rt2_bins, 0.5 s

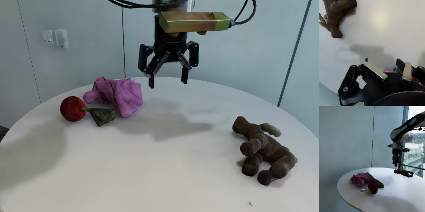R 430 -188 158, 4 1 -100, -71 70 -2, 87. Camera -64 -363 352, 84 33 -44, 38 -92 3

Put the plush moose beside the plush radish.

0 138 25 128 128 129 88 1
